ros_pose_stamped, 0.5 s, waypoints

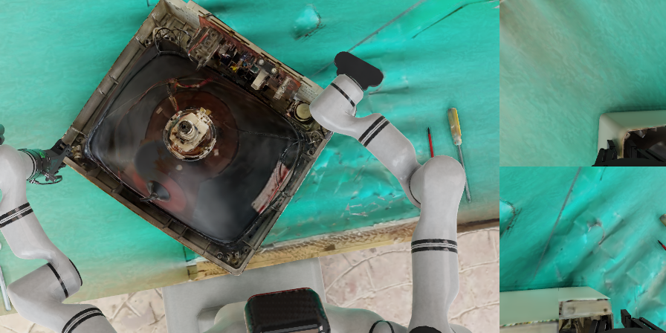R 401 -239 115, -4 -24 -97, -65 -73 20, 23. L 420 369 105, 14 -17 -98, 73 -65 22, 21. Camera 253 97 1449, 7 -9 -99, -15 -99 8
right_pose: {position: {x: 0.4005, y: -0.2392, z: 0.1147}, orientation: {x: 0.929, y: -0.349, z: 0.025, w: 0.118}}
right_gripper: {position: 0.0233}
left_pose: {position: {x: 0.4199, y: 0.3691, z: 0.1051}, orientation: {x: 0.907, y: 0.406, z: 0.028, w: 0.106}}
left_gripper: {position: 0.0213}

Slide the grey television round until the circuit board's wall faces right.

right_pose: {position: {x: 0.3811, y: -0.2608, z: 0.1181}, orientation: {x: 0.921, y: -0.360, z: 0.003, w: 0.147}}
right_gripper: {position: 0.0174}
left_pose: {position: {x: 0.4431, y: 0.3485, z: 0.1157}, orientation: {x: 0.909, y: 0.392, z: 0.049, w: 0.134}}
left_gripper: {position: 0.0166}
